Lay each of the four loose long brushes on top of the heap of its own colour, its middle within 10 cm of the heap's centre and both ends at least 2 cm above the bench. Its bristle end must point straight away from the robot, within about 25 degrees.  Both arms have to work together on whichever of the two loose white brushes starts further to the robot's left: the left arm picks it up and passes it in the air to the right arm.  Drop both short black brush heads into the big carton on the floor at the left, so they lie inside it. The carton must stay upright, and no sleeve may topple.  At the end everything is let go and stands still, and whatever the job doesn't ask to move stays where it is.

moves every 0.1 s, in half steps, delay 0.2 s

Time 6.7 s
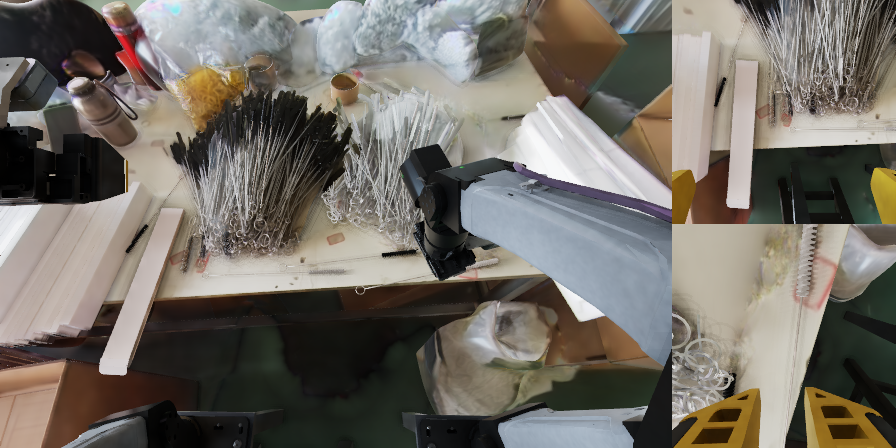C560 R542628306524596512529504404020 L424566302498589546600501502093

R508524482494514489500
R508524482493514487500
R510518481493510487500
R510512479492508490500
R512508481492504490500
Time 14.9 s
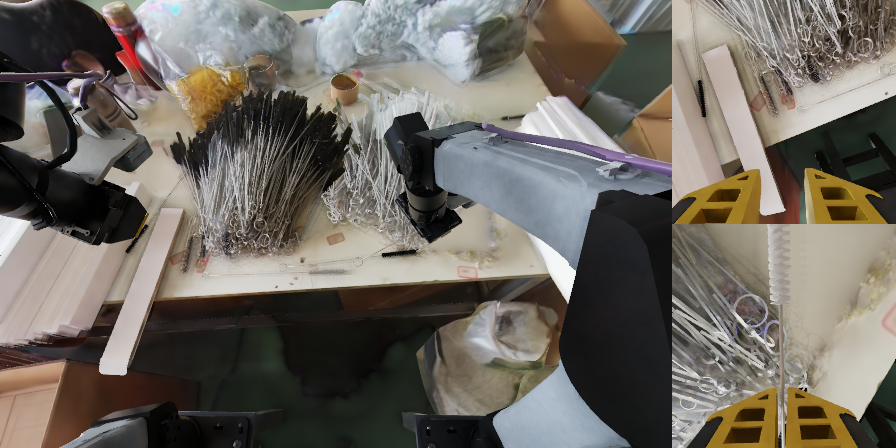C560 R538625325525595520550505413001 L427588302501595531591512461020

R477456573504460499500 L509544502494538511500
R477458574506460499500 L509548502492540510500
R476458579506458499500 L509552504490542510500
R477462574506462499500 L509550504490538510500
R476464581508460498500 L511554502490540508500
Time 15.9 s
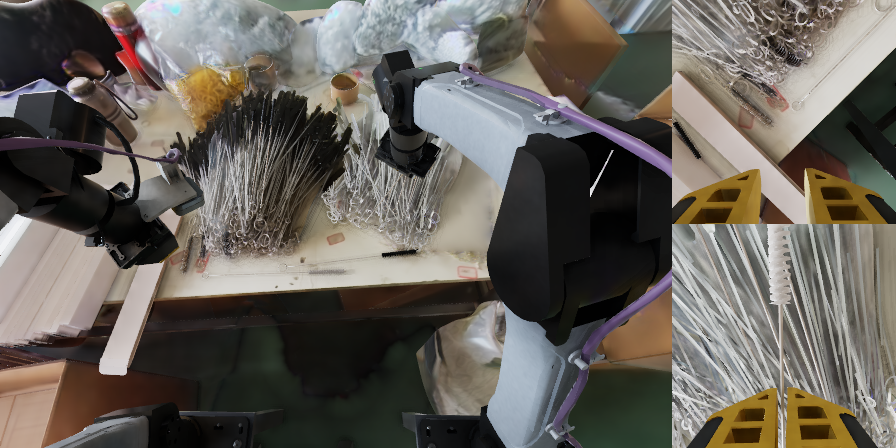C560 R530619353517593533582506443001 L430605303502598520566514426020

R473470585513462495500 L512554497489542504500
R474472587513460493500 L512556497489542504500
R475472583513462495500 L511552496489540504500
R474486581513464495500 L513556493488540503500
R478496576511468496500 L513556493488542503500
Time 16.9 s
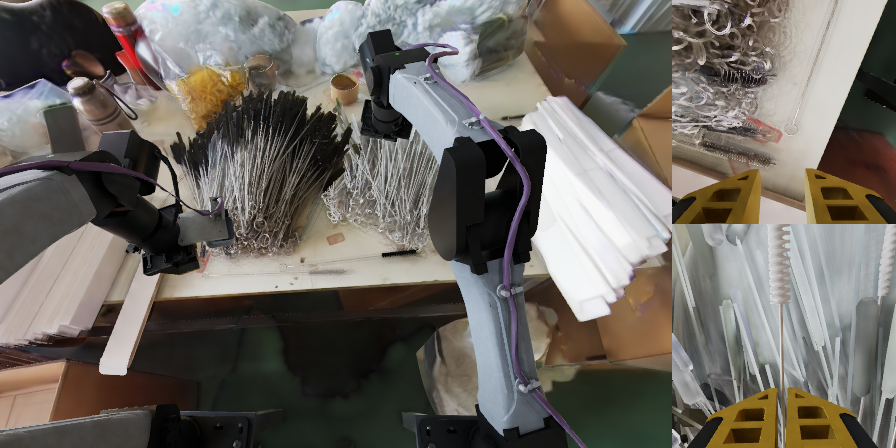C560 R522624379510589545597502475001 L432624305504600509528508404020

R492490522511494504500 L510532490489526498500
R492488520511496506500 L510530488489524498500
R492488520511496506500 L511532483487524499500
R492488520510496506500 L510530481487522499500
R490488521510496506500 L510528481487520499500
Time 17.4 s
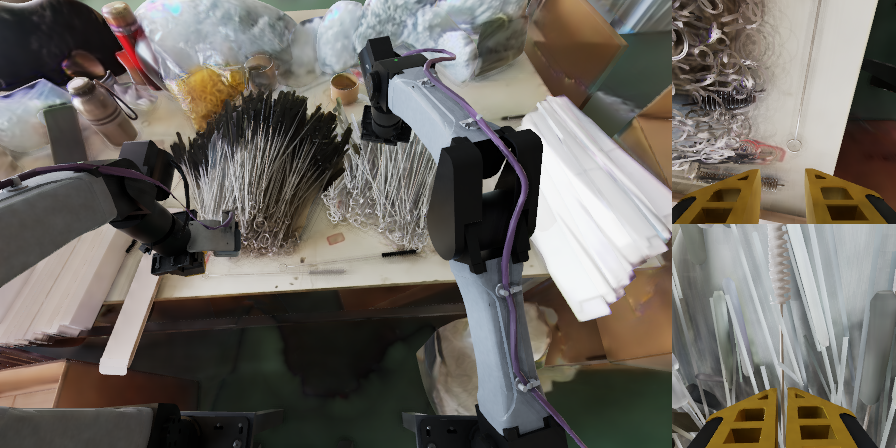C560 R522626379510589544597501476001 L433630306504600506513506401020

R492488520510496506500 L510530481487520497500
R492486520509496504500 L510530479487520497500
R492488520509496504500 L509524478489516496500
R492486520509496504500 L509518478489512496500
R492486520510496506500 L510512479489508498500
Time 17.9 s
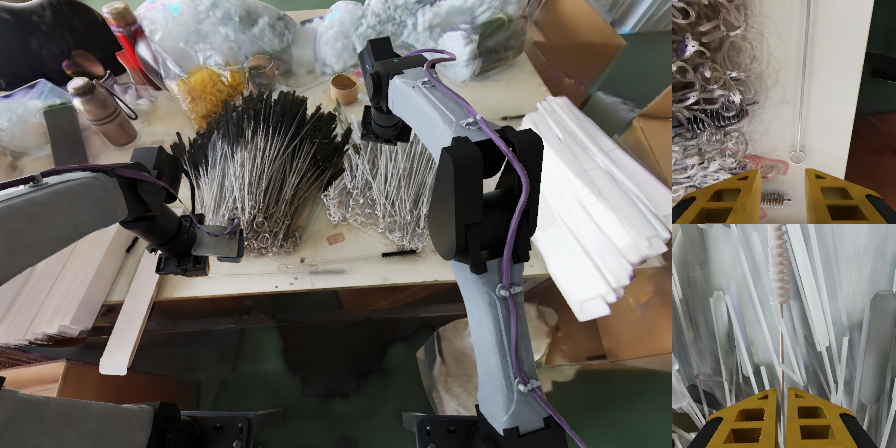C560 R522626379510589544597501476001 L433633306504600504505504400020

R492486520510496506500 L510512479489506496500
R492486520510496506500 L510512479489506496500
R492486520509496504500 L509512478489506496500
R492486520509496504500 L508508480491504498500
R492486520509496504500 L508506482491504498500
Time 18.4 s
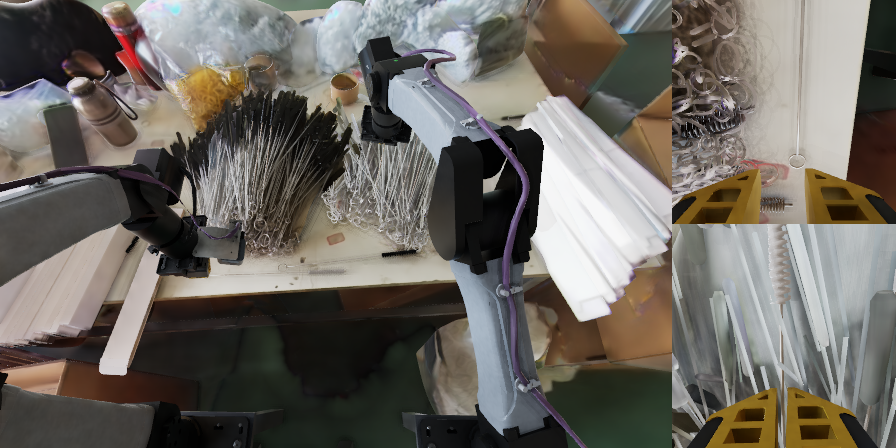C560 R522626379510589544597501476001 L433634306504600503503503400020

R492486520510496506500 L505502485493502497500
R492486520510496506500 L503500487493500497500
R492488520510496506500 L504500489
R492488520509496504500 L502500491
R492488520509496504500 L503500495
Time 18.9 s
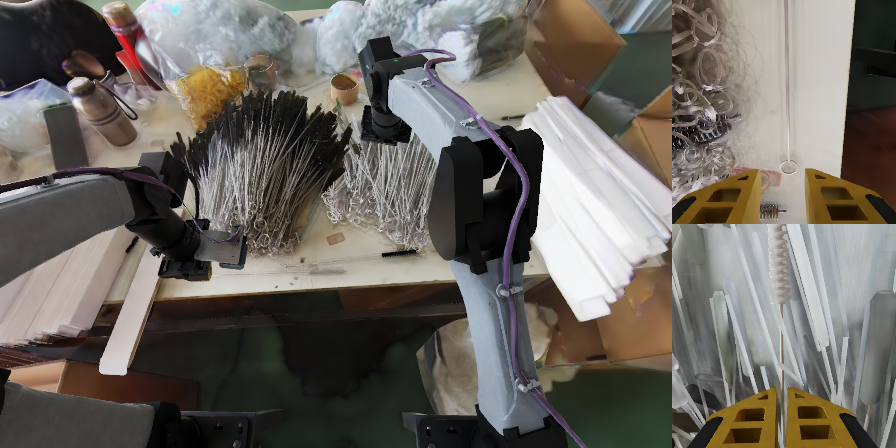C560 R522626379510589544597501476001 L434635304504600500501500400020

R492486520509496504500
R492488520510496506500
R492486520510496506500
R492488520510496506500
R492486520509496504500
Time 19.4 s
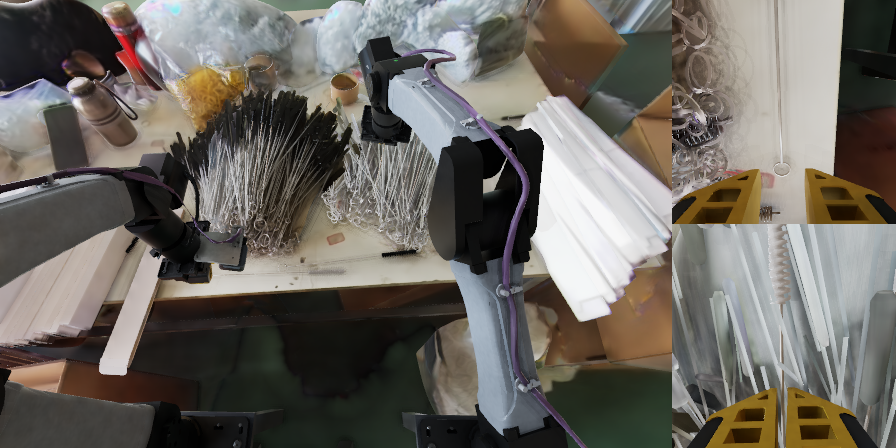C560 R522626379510589544597501476001 L434635303505600499501499400020

R492488520509496504514 L498516502
R492486520509496504514 L499532504
R493460508510502510511 L499538504
R505434495510510510500 L499532515506500501500
R505418487509514512500 L499520523511500502500
R515400466510524520527 L497516525513500501500
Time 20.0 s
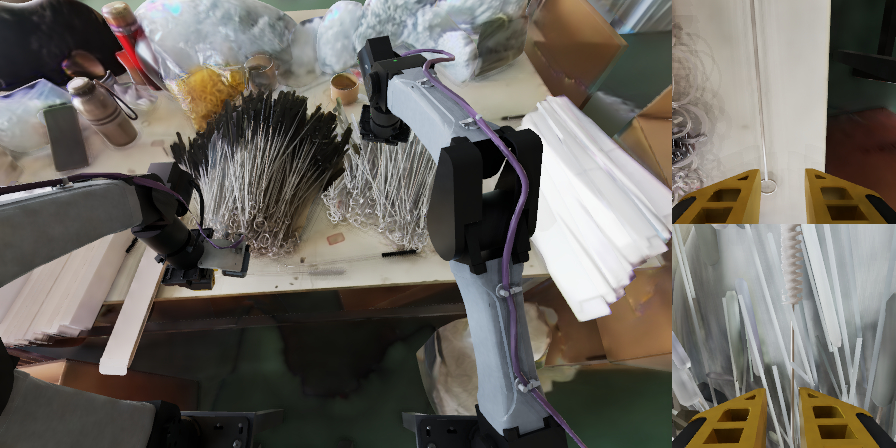C560 R521625380508589545597503477013 L435640301506600494501494400020

R522386448512530526527 L497516523511500502500
R522382448514530526514 L498512519510500500500
R521376455519532531500 L498510519508500500500
R519384453521534532500 L498506519508500500500
R515402454519530531500 L498506519509500502500
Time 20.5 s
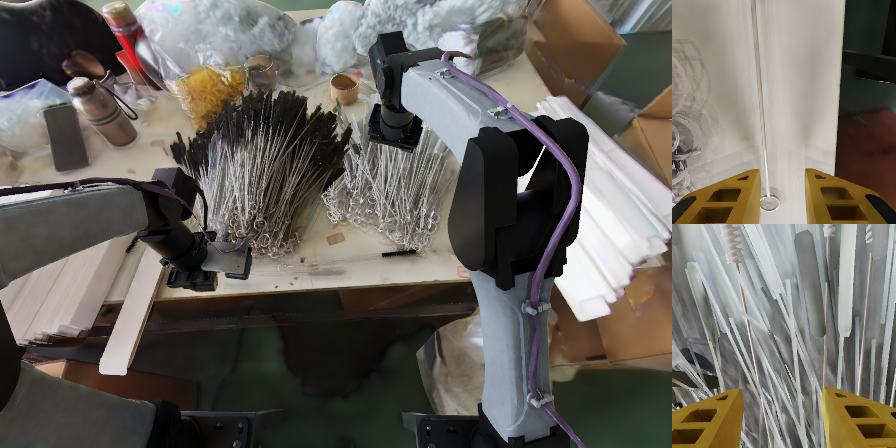C560 R526618370508590542592509462039 L435642301506600496501496400020

R517402455521532530500 L498504519509500502500
R517400457523532532500 L497502517509500502500
R516406460523530530500 L497502517508500500500
R517402457523530532500 L497502515508500500500
R516404460523530532500 L497502513506500501500
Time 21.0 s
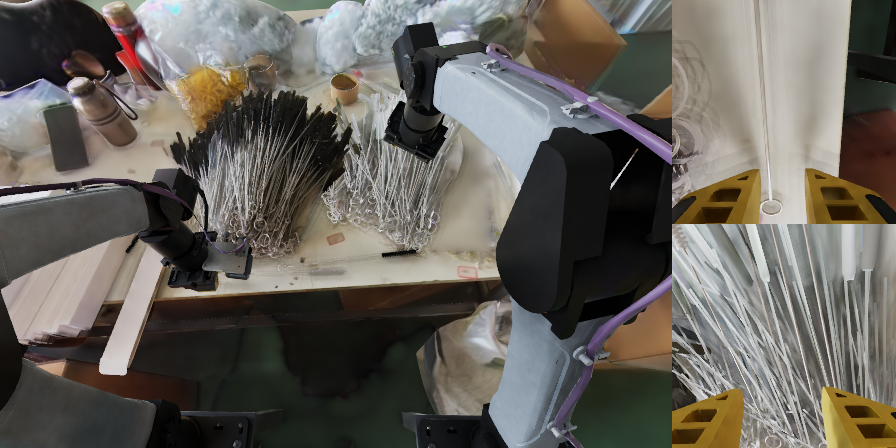C560 R532611356505591540582520445039 L435643302506600497501496400020

R515412458521528530500 L498500509
R505422476520520524500 L499500506
R502428481519518522500
R500436482517516521500
R503438477514514519500
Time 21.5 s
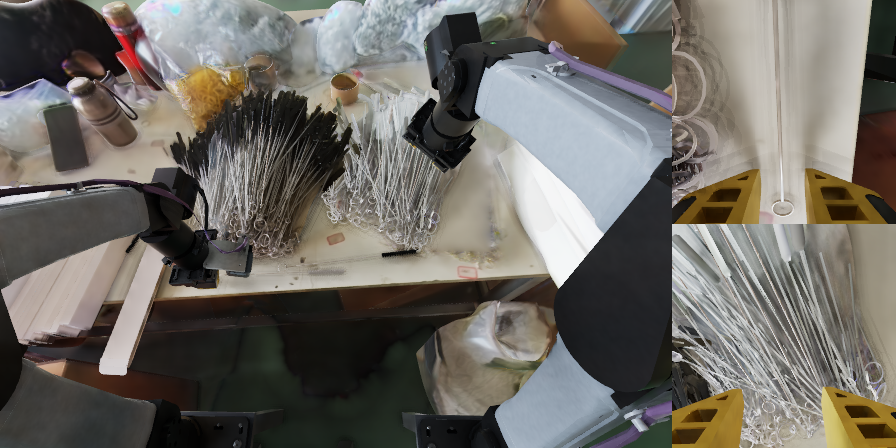C560 R537603348502590543570530435039 L434643304506600499501499400020

R504432483516514517500
R501434485516512515500
R498440482516510515500
R500446480513508514500
R502446479513508514500
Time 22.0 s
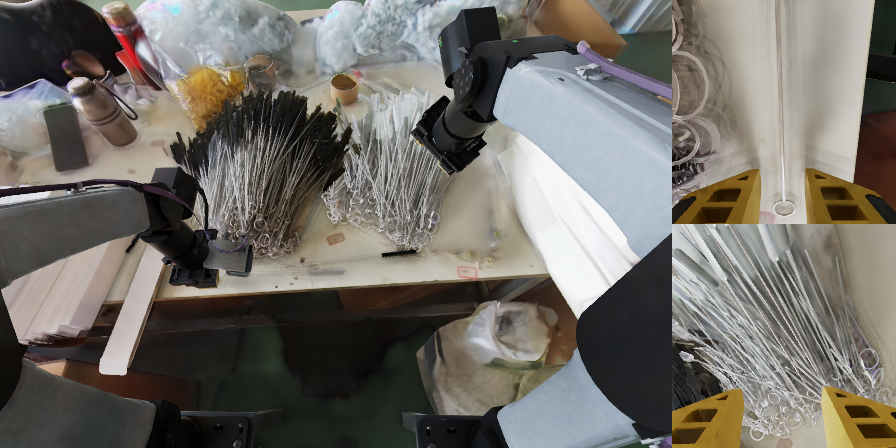C560 R539601344500590544562535430039 L434643304506600499501499400020

R501444484513508514500
R499446486513506512500
R496450489512504510500
R494454491510502508500
R494456491510502508500
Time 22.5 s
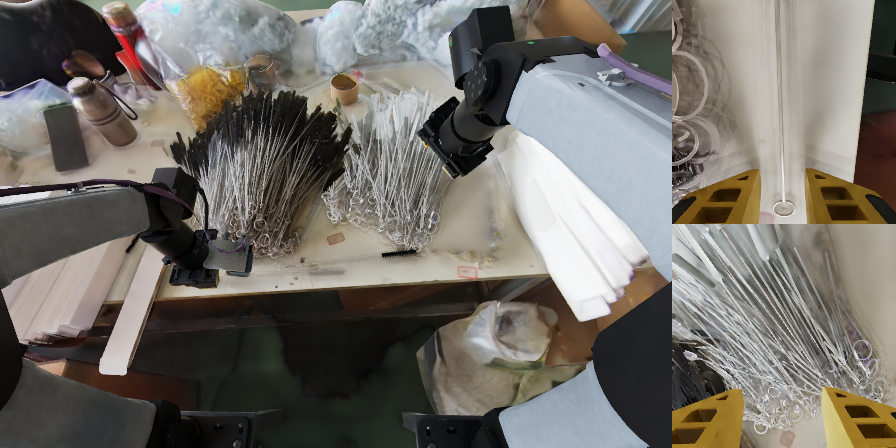C560 R541599343499589545559537428039 L434643304506600499501499400020

R494456493512502508500
R494454493512502508500
R495460495510502506500
R495472497507500505500
R498490500
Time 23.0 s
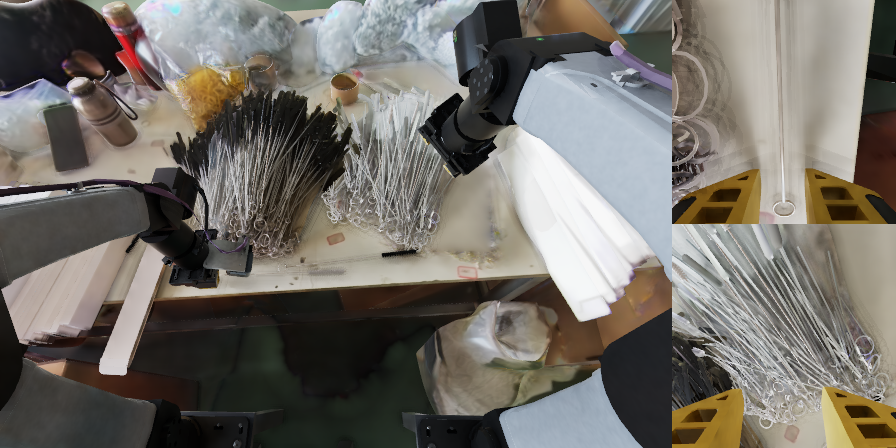C560 R540595342498587548557541429039 L434643304506600499501499400020

hold
hold
hold
hold
L498500500
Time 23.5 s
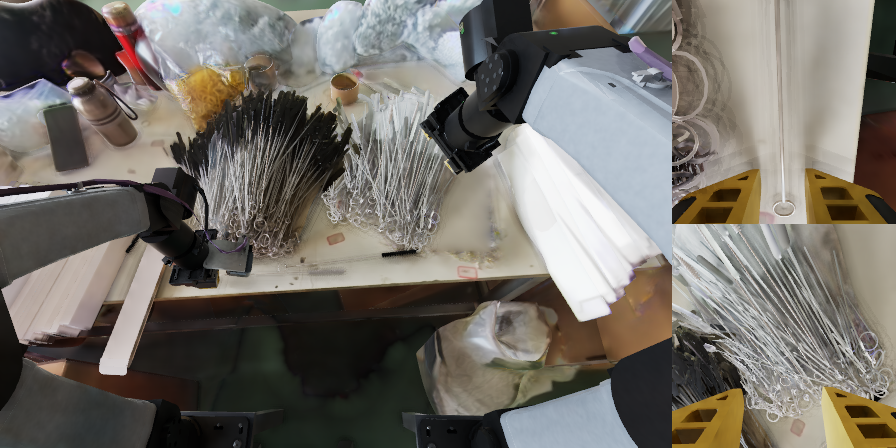C560 R540594341496587549557542429039 L434643304506600499501499400020

L498502500
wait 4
L500502502
L500504502
L500504500
L500504502
L500504502
L500504502
L498504502
L498504500
hold
hold
hold
L500504502502500500481
L500504502502500500481
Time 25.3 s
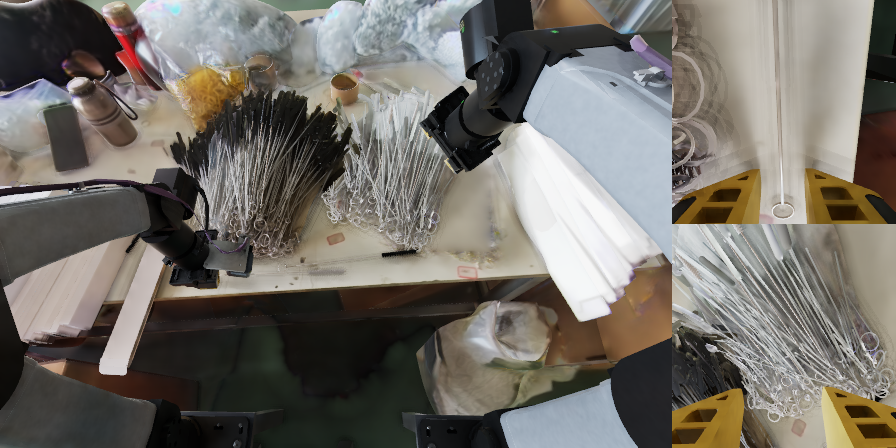C560 R540593342496587550557543429039 L434643304506600499501499400020

L501504494498500500495
L501504494
L501504494
L501504494
L499504494
L499504494
L499504494
L501502494
L499504494
L499504494
L499504494
L501504494
L501476494
L499448494498498498500
L517424492490486492500
L535402492484474483500
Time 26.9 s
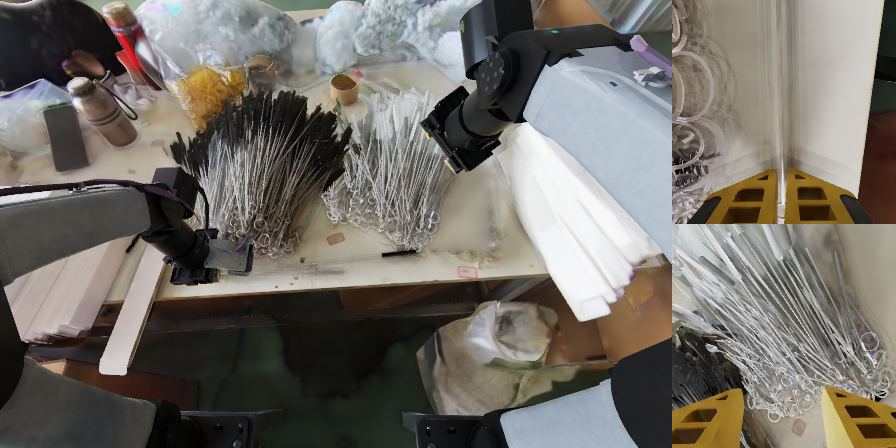C560 R540593342496587550557543430039 L434643304506600499501499400001

L536412494486476484500
L557422482481470479500
L576432471475466477500
L570438475477470480500
L577440477475466479500
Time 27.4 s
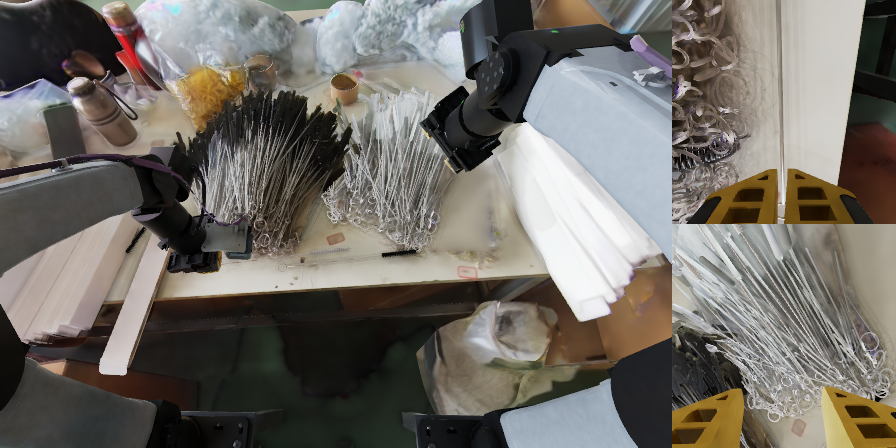C560 R540593342496587549557543429039 L440633305513599493512491401001

L580444475469460478500
L571452477471466480500
L577452477467464480500
L582450474463462479500
L571454479468468482500
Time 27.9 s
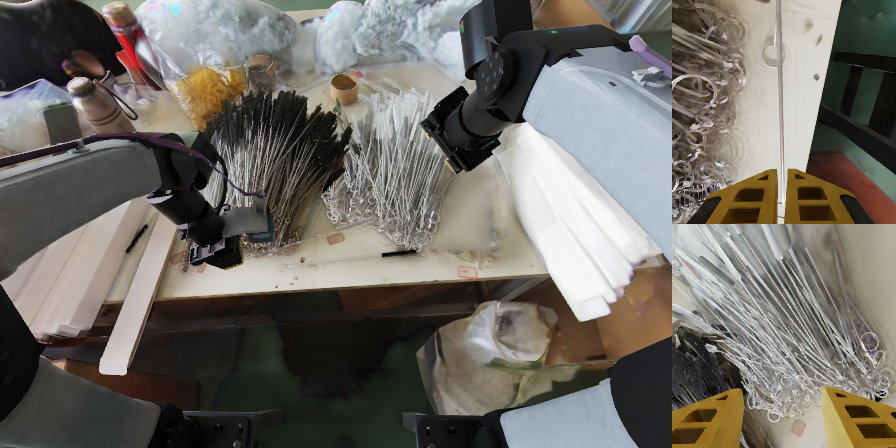C560 R540593342496587549557543429039 L453627304524596485526479406001

L577450477465466481500
L580446475461462482500
L569450477466468485500
R474506483495496495500 L569450477466470485500
R448510468488494492500 L565452478466470487500
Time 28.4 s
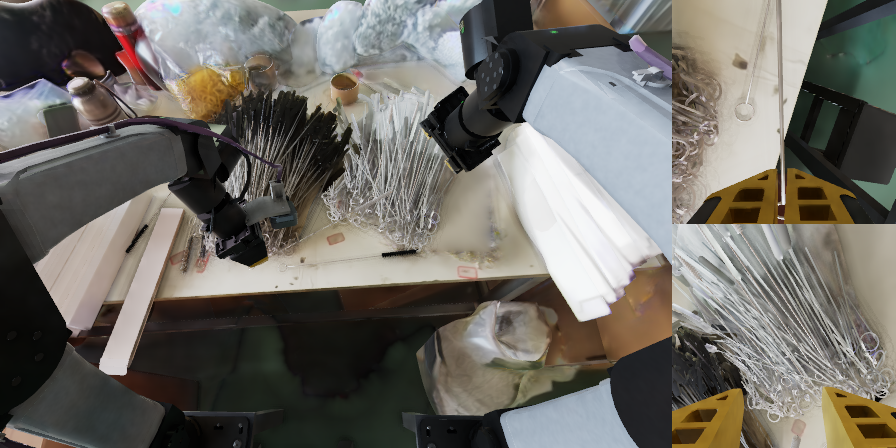C560 R540593342496587549557542429039 L466623303536590476537462415001

R429516454483490489500 L569450479464470485500
R439514456483494489500 L555454480471476488500
R449520454483496487500 L555452482469476488500
R453524451480498484500 L559450481467474489500
R443526445480496482500 L568448483465474487500
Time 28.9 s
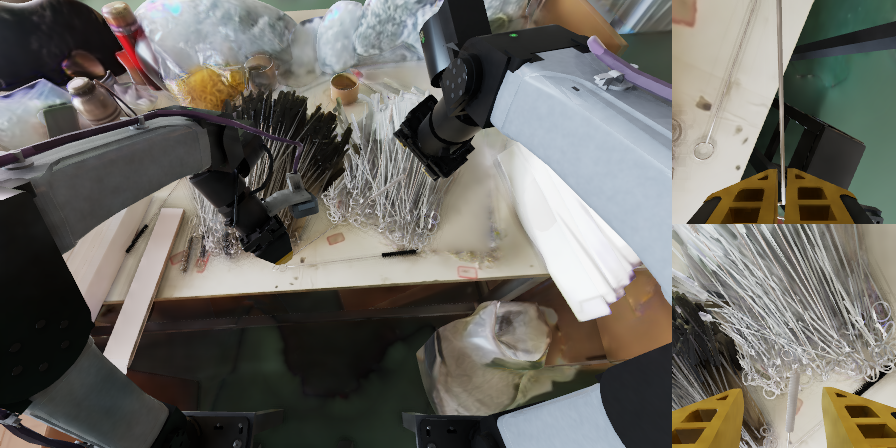C560 R528595337494590544563537432039 L476619301544584469545450426001

R451520453483498485500 L555454480469478488500
R467530462487502486500 L535460482474482491500
R482534473491506488500 L519464486480486494500
R485540477492506490500 L514468489485490495500
R480544476492504490500 L512470489489494496500
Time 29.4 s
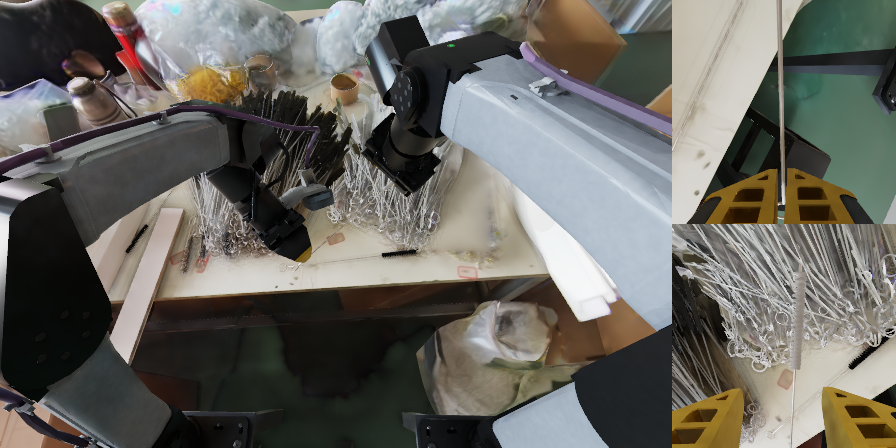C560 R518598332497593537568529433039 L484617300550579464549440437001

R485546477492504490500 L510470490489494496500
R495544485494504491500 L510470490491494496500
R500538490496504493500 L508476490491496498500
R505536495498504492500 L506484489493498497500
R505536497498504492500 L503488493
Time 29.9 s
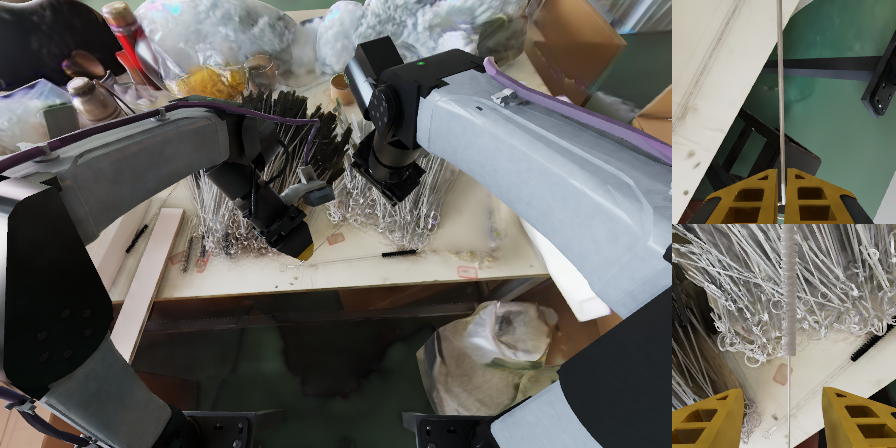C560 R514603330498594534569526432039 L485614300552577463550437440001

R505536497498504492500 L501494496
R505534497498504492500 L500496500
R507528494498504492500
R509524492498504492500
R508520490498504492500
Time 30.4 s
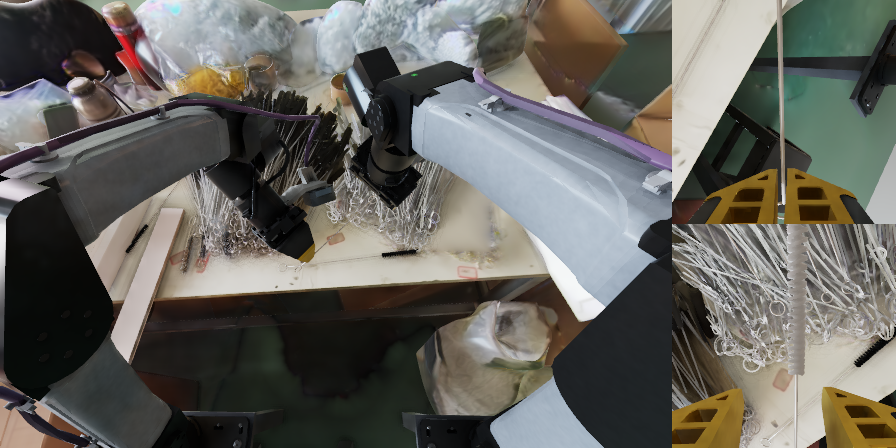C560 R514606331498594534569526432039 L485613299553575461550435443001

R510522488498504492500
R510520488498504492500
R510520488498504492500
R506512490499504494500
R501502496
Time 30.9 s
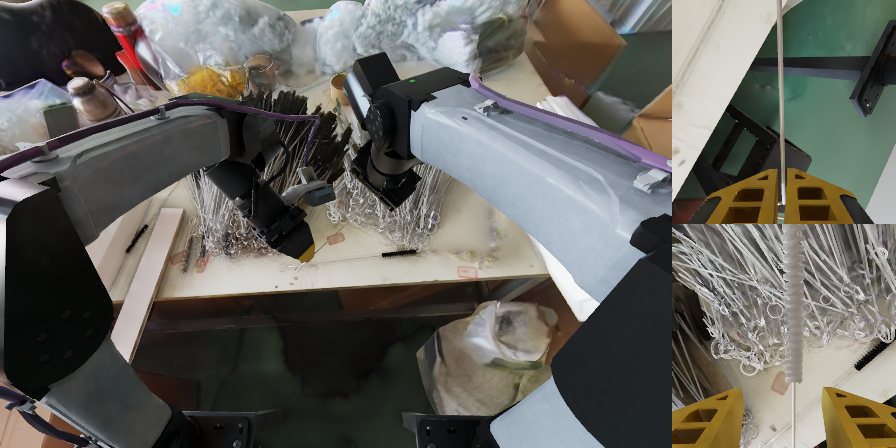C560 R515608330500594533569524431039 L485613299553575461550435443001

hold
hold
hold
hold
hold
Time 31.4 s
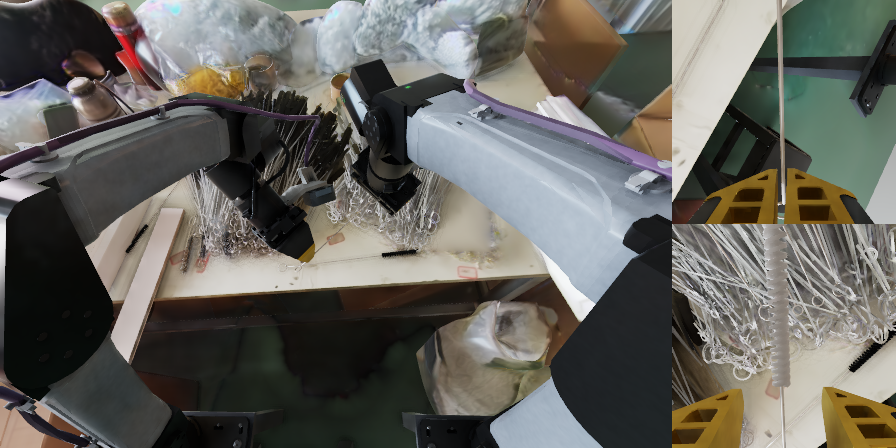C560 R515609330502594533568523431039 L485613299553575461550435443001

hold
R500498498500500500461
R500498498500498500461
R500498498500498500482
hold
hold
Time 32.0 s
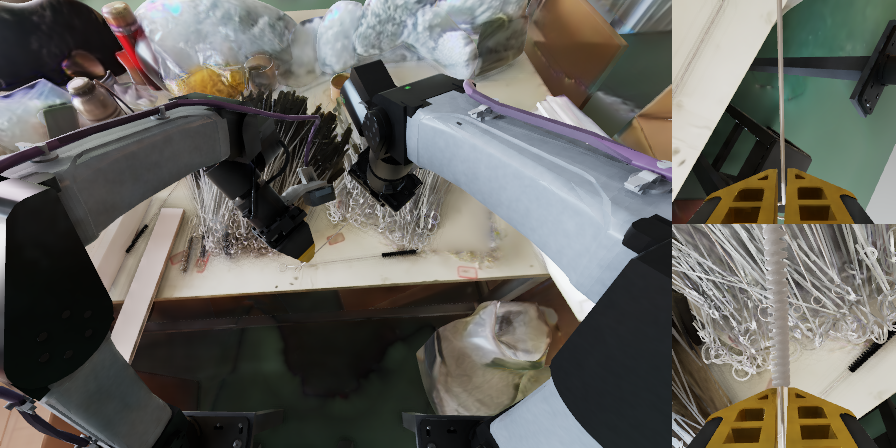C560 R515609330502594533568523431001 L485613299553575461550435442001

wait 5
L500500502502500500519
L500500502502500500519
L500500502502500500513
R498496502 L500504500
R498496502 L500506500
R498496502 L500506498
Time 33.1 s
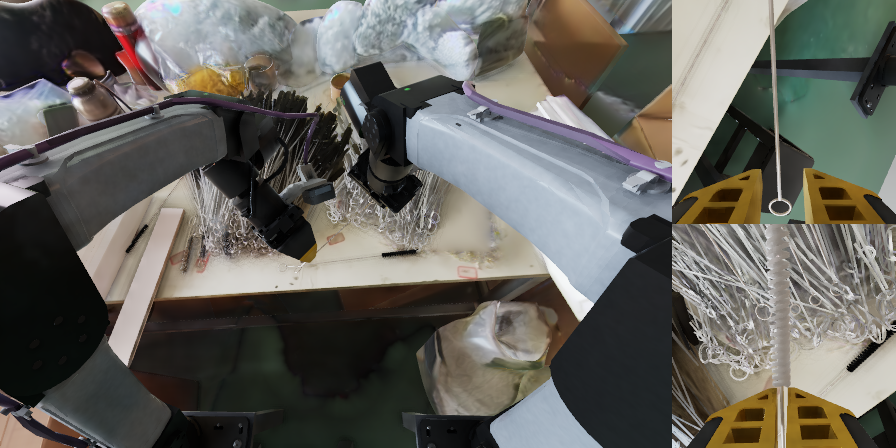C560 R515609329502594533568523431001 L485612299553576463549436441018

R498496502 L484484510
R498496502 L466462522
R498496502 L467460519
R505496532504490507500 L468480505491500504500
R511496561507480513500 L477506487483500508500
R510496578508474517500 L484514483481502508500
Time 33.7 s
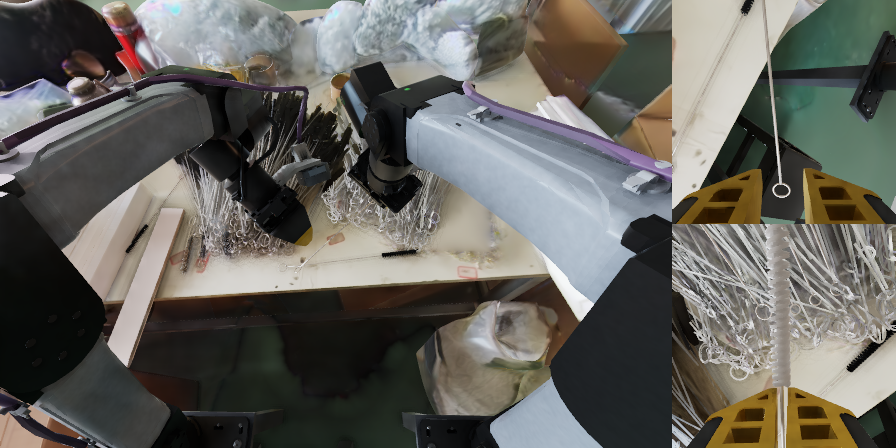C560 R515609329502594533569523431001 L483605304556577468548439437018

R515500597510470520500 L483528489492506512500
R510514602510466520500 L480540494503512516500
R504520593508464519500 L481548498510516516500
R502518596510462520500 L480558500516518519500
R501512600513460522500 L480558504523522520500
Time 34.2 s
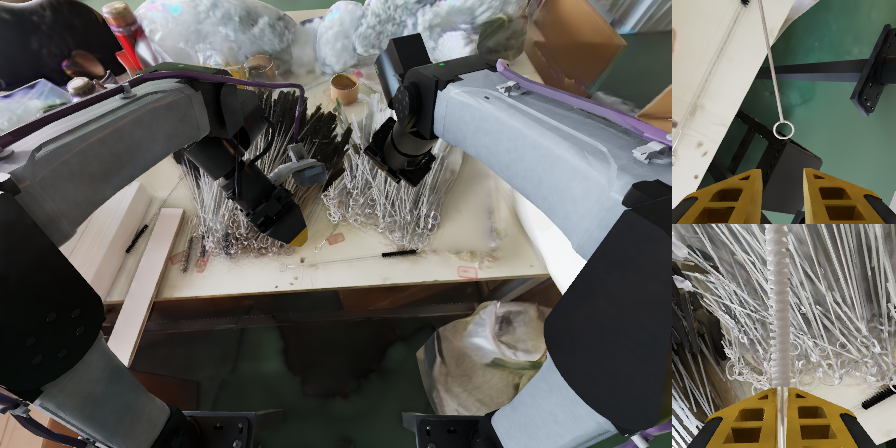C560 R520608344489592538575533443001 L482607303552578467547441435018

R501510598515462521500 L482554504525522519500
R505512599517462523500 L483548508529522518500
R504514597517462523500 L482544510531524520500
R504514593517464521500 L482540510530522518500
R506514595519464522500 L482542512529524520500
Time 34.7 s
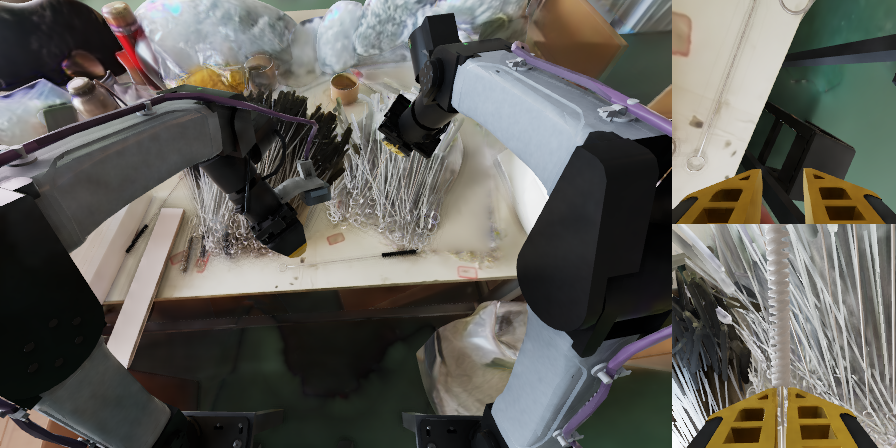C560 R523608360472587541580545460001 L480616303542586471543453423018

R506516595521464522500 L480546512529524520500
R506518587519464522500 L482544512529524520500
R510532584517468521500 L480544512527524523500
R508544576514470519500 L481540514529524522500
R508554564510472518500 L481538516527522521500
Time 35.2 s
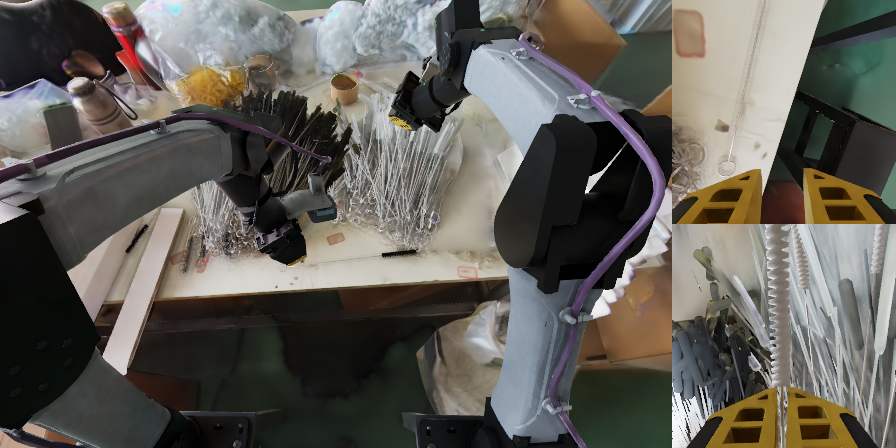C560 R526607378457577547580556481001 L479623304531593479535469411018

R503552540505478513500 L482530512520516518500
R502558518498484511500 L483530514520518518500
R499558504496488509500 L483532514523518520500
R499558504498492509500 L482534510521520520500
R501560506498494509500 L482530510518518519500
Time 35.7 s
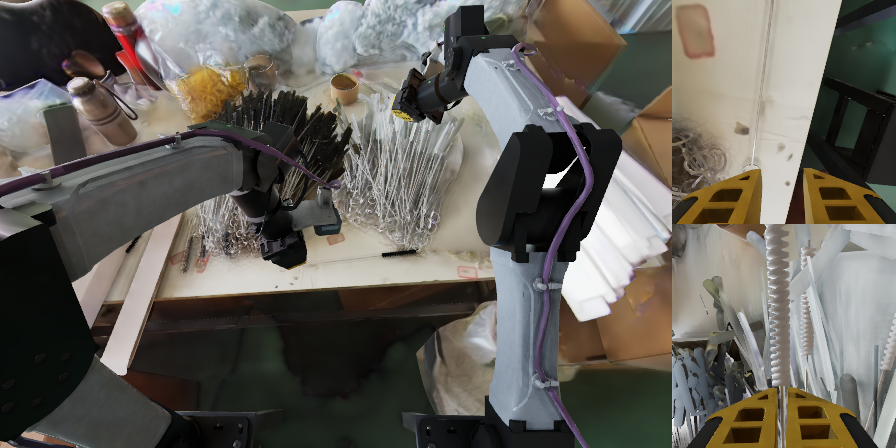C560 R527613387449572547579560492001 L478628306521597487526482405018

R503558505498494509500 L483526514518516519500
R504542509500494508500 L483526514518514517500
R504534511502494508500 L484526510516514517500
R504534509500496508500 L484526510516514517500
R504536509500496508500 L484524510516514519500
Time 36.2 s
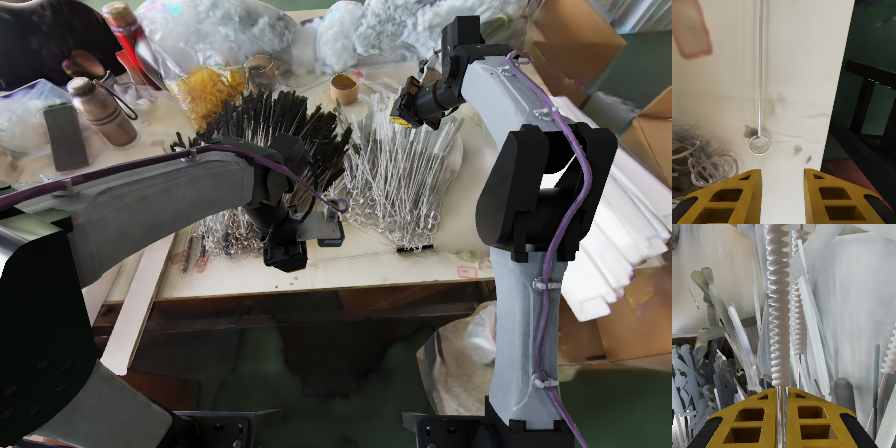C560 R527616386449573546579561492001 L477632306514599493517491402018

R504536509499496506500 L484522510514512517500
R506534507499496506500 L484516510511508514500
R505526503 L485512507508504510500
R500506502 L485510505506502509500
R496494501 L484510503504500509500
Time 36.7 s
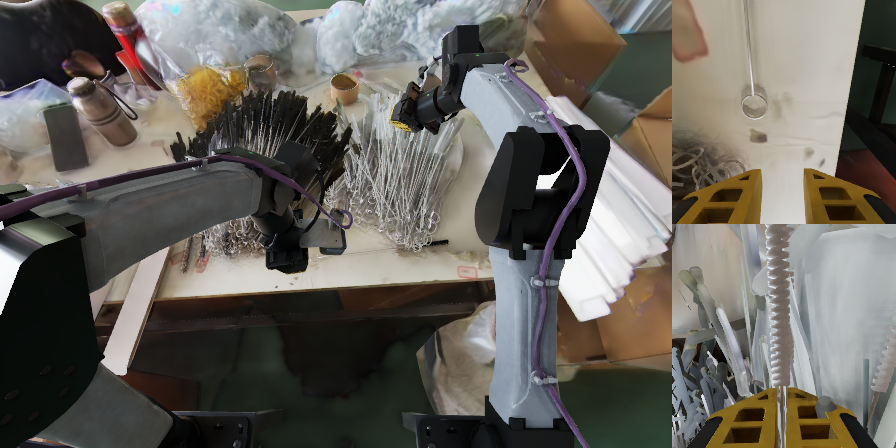C560 R528621387446572544577563493001 L477634308509600498511497401018

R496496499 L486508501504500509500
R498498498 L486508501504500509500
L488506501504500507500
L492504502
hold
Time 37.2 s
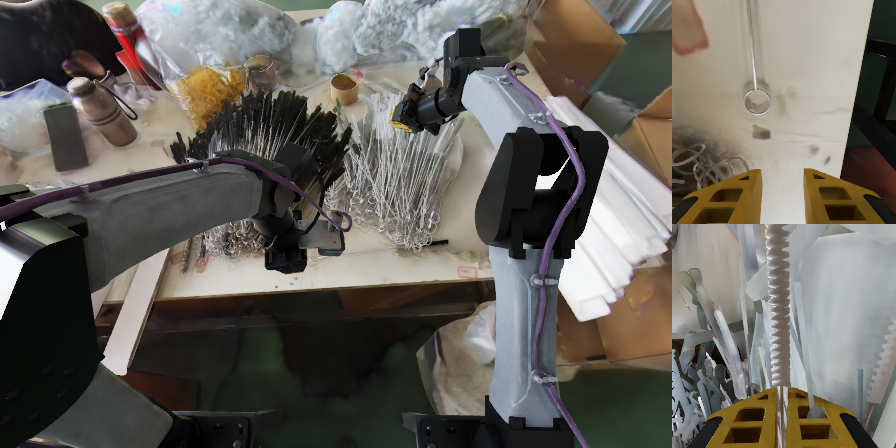C560 R528620388445570545577564494001 L475635308506600499510499401018

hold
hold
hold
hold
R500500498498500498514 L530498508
